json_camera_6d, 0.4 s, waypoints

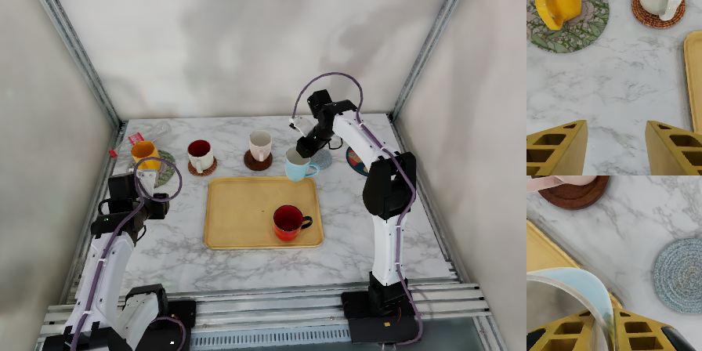R 133 -78 988, -29 36 89, 71 -54 45, 8. L -309 70 849, -2 -14 99, 100 -1 2, 36. Camera 897, 1 -57 -82
{"right": {"position": [0.133, -0.078, 0.988], "rotation": [-0.640, -0.763, 0.093, 0.710, -0.541, 0.452], "gripper": 0.008}, "left": {"position": [-0.309, 0.070, 0.849], "rotation": [-0.004, -0.990, -0.143, 1.000, -0.007, 0.018], "gripper": 0.036}}

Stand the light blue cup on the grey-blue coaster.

{"right": {"position": [0.193, -0.121, 1.004], "rotation": [-0.209, -0.958, 0.198, 0.973, -0.183, 0.144], "gripper": 0.000}, "left": {"position": [-0.308, 0.070, 0.849], "rotation": [-0.006, -0.990, -0.143, 1.000, -0.008, 0.017], "gripper": 0.036}}
